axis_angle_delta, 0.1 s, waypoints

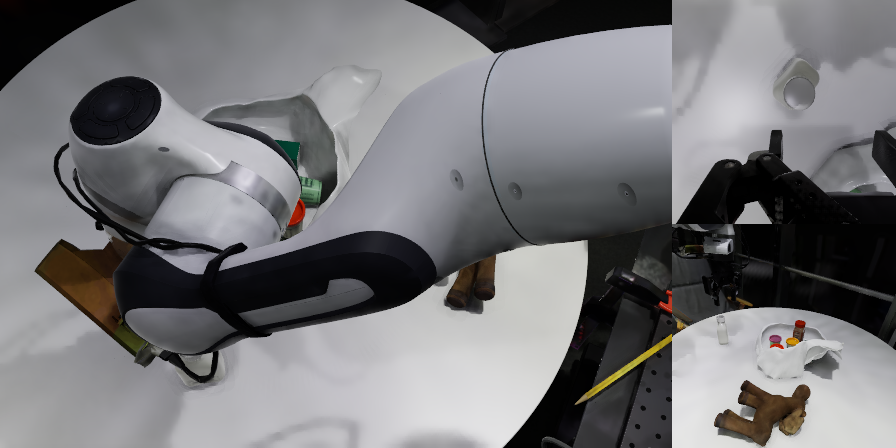R 663 246 180, 2 4 -100, 99 -16 2, 65. Camera 349 443 929, 25 -43 -87, -87 -49 0

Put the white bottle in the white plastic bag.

position: -1.2 2.5 1.4; rotation: -0.82 0.55 -0.15 2.5; gripper: 6.5
